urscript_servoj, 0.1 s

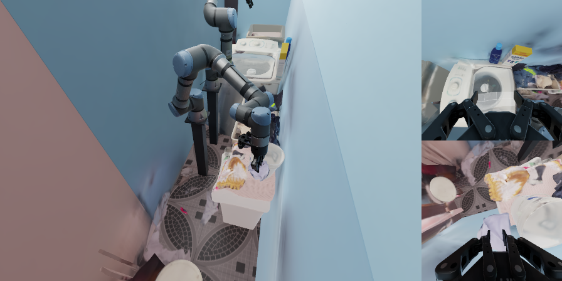R joints -125 -117 -81 -64 88 161, 496 -750 957, 11 -11 -99, 29 95 -8, 32. L joints -1 -82 -65 -124 62 90, 266 589 1343, 47 -2 -88, -2 -100 1, 88. Camera 440 -1329 1738, -20 66 -73, 97 26 -4
servoj([-2.1820, -2.0363, -1.4096, -1.1091, 1.5428, 2.8113]) # right
rq_move(162) # right
servoj([-0.0165, -1.4302, -1.1265, -2.1691, 1.0837, 1.5649]) # left
rq_move(0) # left

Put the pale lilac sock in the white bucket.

servoj([-2.0383, -2.0035, -1.3432, -1.3325, 1.5247, 2.7889]) # right
rq_move(255) # right
